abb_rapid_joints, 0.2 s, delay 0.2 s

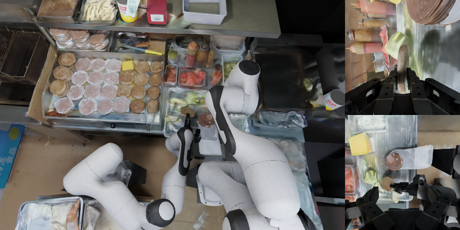R joints 1 -42 0 -154 1 112 46, 326 -272 458, 0 1 -100, -100 0 0, 85. L joints 43 -97 -123 -129 8 183 -80, 384 -135 97, 93 -4 -37, -37 2 -93, 16. Camera -40 -33 1313, 33 0 -94, 5 -100 2
T_ROB_R: MoveAbsJ [1.0,-41.6,-0.1,-153.9,0.7,112.5,45.8], vmax, fine, tool0;
T_ROB_R: g_MoveTo 84.9;
T_ROB_L: MoveAbsJ [43.4,-97.1,-123.4,-129.5,7.9,182.8,-79.9], vmax, fine, tool0;
T_ROB_L: g_MoveTo 15.6;

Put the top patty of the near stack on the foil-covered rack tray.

T_ROB_L: MoveAbsJ [44.7,-94.0,-123.7,-129.9,9.7,183.3,-79.7], vmax, fine, tool0;
